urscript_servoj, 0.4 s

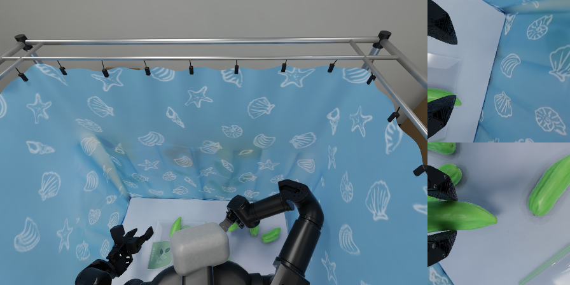R joints -107 -39 136 -128 -11 43 44, 364 -176 102, 11 -7 -99, 75 66 4, 47. L joints 60 43 40 -147 80 32 22, 337 318 202, 77 -16 -62, -1 -97 23, 79. Camera -47 -55 1313, 64 -2 -77, -6 -100 -3
servoj([-1.8641, -0.6721, 2.3704, -2.2294, -0.1923, 0.7469, 0.7682]) # right
rq_move(126) # right
servoj([1.0554, 0.7579, 0.6996, -2.5678, 1.4024, 0.5635, 0.3813]) # left
rq_move(37) # left

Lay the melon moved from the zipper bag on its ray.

servoj([-2.1210, -0.5766, 2.7797, -2.3267, 0.2213, 0.2776, 0.8698]) # right
rq_move(185) # right
rq_move(34) # left
